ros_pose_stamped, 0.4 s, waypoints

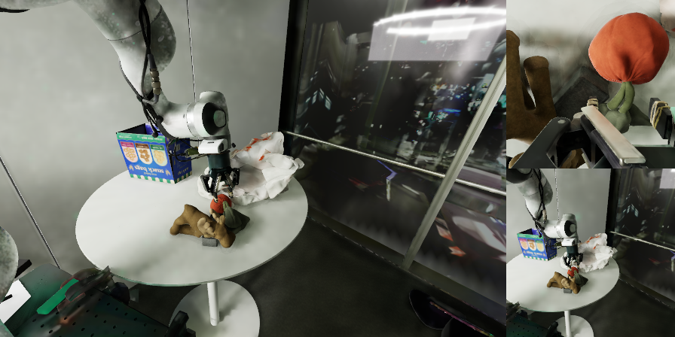R 565 8 84, -14 -18 -97, 85 -53 -2, 50. Camera 36 -313 500, 83 34 -44, 39 -92 4
pose: {position: {x: 0.5650, y: 0.0078, z: 0.0840}, orientation: {x: 0.868, y: 0.483, z: -0.103, w: 0.045}}
gripper: {position: 0.0502}

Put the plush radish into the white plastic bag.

pose: {position: {x: 0.5639, y: 0.0010, z: 0.0500}, orientation: {x: 0.870, y: 0.483, z: -0.090, w: 0.046}}
gripper: {position: 0.0497}
